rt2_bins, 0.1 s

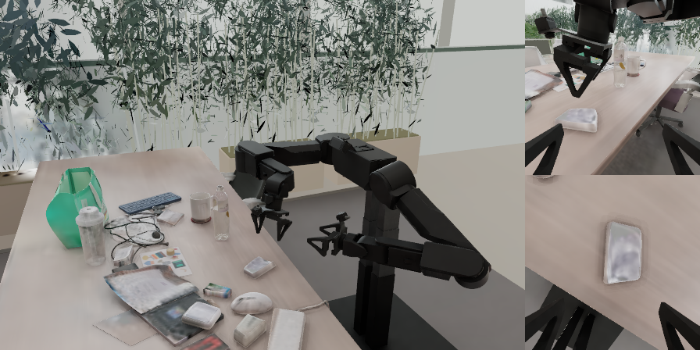R 506 54 130, 22 13 -97, 51 -86 -1, 89. L 362 138 139, 62 -79 0, -79 -62 0, 98. Base. Camera 1060 1420 887, -34 -88 -34, -93 36 0

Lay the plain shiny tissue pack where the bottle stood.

0 128 127 128 128 128 128 24 128 128 128 128 128 128 0 128 128 128
